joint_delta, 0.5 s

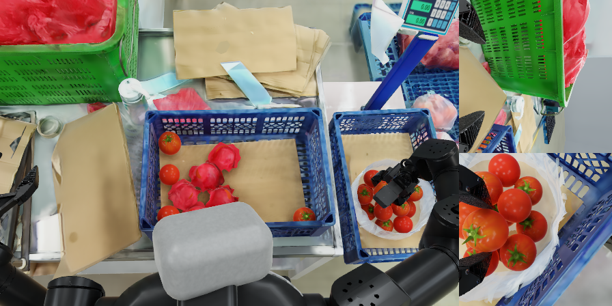R joints -59 -59 87 -41 33 -49 38, 386 -543 135, 1 1 -100, 76 64 2, 62. L joints 0 10 60 -137 -10 57 -88, 377 455 509, 90 -34 -26, -35 -94 1, 92. Camera 12 -26 1397, 38 -1 -92, -2 -100 1

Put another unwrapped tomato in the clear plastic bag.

R501502501503501500499513
